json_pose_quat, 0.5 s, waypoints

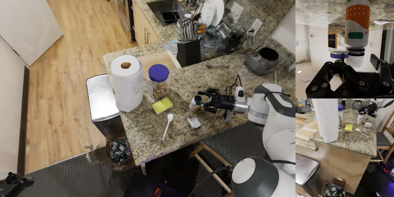R 605 103 115, -8 97 -21, -100 -8 -1, 67. Camera 102 179 804, 49 21 -85, 39 -92 0
{"arm": {"position": [0.605, 0.103, 0.115], "rotation": [0.428, -0.573, 0.524, 0.462], "gripper": 0.067}}

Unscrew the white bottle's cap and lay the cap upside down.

{"arm": {"position": [0.611, 0.098, 0.113], "rotation": [0.427, -0.574, 0.526, 0.461], "gripper": 0.066}}
